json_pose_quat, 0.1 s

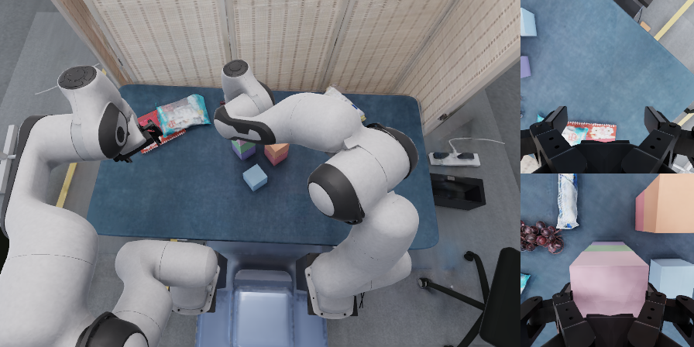R 496 89 184, 0 0 -100, -79 -61 0, 63. L 311 360 365, 1 0 -100, -61 79 0, 85. Camera -39 12 1123, 36 0 -93, 3 -100 0
{"right": {"position": [0.496, 0.089, 0.184], "rotation": [0.000, -0.897, 0.442, 0.000], "gripper": 0.063}, "left": {"position": [0.311, 0.360, 0.365], "rotation": [0.003, -0.322, 0.947, 0.000], "gripper": 0.085}}

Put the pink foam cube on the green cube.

{"right": {"position": [0.495, 0.090, 0.181], "gripper": 0.085}}
